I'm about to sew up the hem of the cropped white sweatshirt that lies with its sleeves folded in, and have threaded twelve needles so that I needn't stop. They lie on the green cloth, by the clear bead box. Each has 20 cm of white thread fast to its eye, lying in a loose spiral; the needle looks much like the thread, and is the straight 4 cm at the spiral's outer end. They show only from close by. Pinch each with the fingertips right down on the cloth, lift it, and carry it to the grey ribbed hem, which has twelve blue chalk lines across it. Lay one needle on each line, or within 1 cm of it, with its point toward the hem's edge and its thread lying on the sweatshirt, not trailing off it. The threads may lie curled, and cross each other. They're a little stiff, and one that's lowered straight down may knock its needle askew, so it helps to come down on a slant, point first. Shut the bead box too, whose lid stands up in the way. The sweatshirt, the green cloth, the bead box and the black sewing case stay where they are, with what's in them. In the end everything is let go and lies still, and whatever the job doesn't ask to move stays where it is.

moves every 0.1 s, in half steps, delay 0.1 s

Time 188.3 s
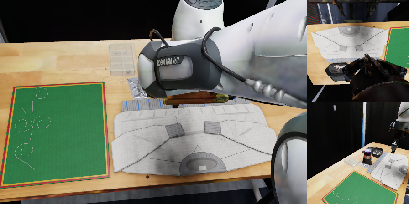C554 R529674371500600505400500491000e551543271

R522580564511494500500
R521578567511496500500
R521578567511496500500
R518578566511496500500
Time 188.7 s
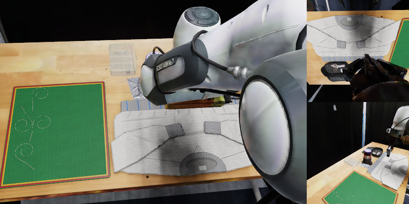C554 R531685379499600510401500490000e548547284

R515578568509496501500
R513578568509496501499
R508572568506498500499
R502564564
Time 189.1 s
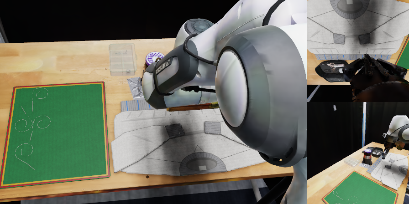C554 R532697388499599514401501488000e546553296

R500552554
R500542548
R501534539
R502526532
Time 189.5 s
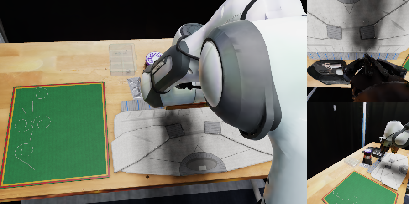C554 R532705396499599515401501488000e545560306

R502520527
R505516522
R505516517
R505516511
